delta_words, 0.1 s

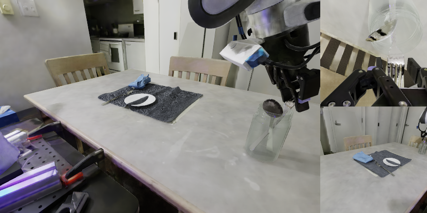R 302 149 327, 46 89 -3, 8 0 100, 43. Camera 299, 0 44 90, 100 1 0

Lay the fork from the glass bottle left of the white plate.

R right 4 away 1 tipaway 0 close 1
